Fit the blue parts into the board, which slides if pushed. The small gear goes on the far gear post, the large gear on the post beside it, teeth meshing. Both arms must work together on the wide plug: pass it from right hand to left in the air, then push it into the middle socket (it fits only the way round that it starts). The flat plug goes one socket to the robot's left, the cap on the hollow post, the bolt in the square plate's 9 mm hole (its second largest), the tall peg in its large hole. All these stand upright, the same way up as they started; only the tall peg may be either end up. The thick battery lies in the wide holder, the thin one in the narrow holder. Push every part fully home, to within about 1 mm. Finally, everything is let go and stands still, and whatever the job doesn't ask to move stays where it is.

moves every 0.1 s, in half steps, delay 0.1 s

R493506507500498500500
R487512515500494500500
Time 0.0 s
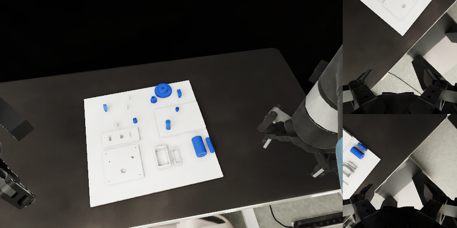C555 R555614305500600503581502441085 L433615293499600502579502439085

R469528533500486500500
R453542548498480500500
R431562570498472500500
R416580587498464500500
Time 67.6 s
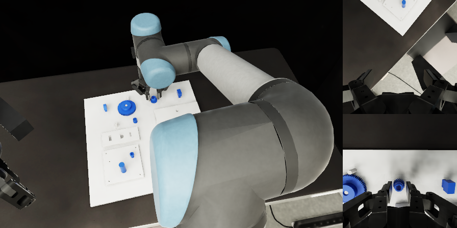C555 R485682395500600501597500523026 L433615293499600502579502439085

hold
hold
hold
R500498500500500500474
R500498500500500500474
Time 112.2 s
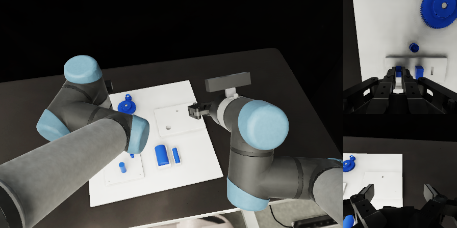C555 R527646362483571569597500524085 L452683357500600500597500523009

L500502500500500500514
L500500500500500500509
L500500500500500500509
L500500500500500500509
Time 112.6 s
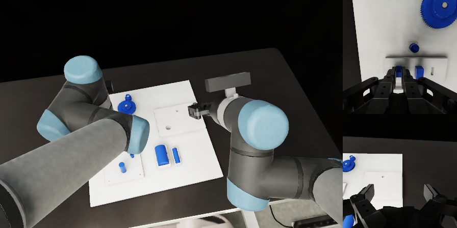C555 R527646362483571569597500524085 L452683357500600500597500523012

L500486504
L499470508
L499444508500500500540
L497418508500500500540
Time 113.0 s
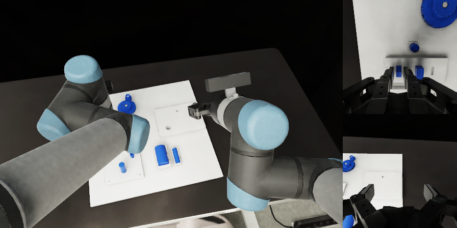C555 R527646362483571569597500524085 L452682357500600500597500523018

L476400502500500500540
L452388496502500500540
L413384486502500500540
L379384479502500500539
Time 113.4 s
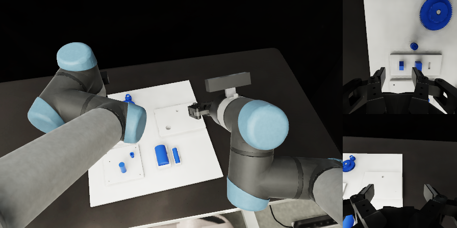C555 R527646362483571569597500524085 L450673357500600499597501523052

L348382472502500500527
L328382466502500500527
L323386463502500500517
L325388463
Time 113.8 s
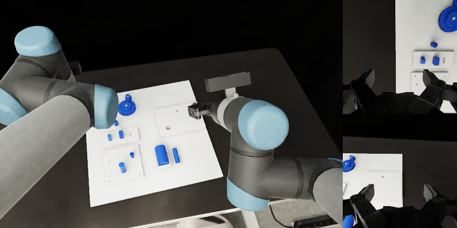C555 R527646362483571569597500524085 L433660354500600499597501523083

L352406468
L380420475
L419444480
L451460483
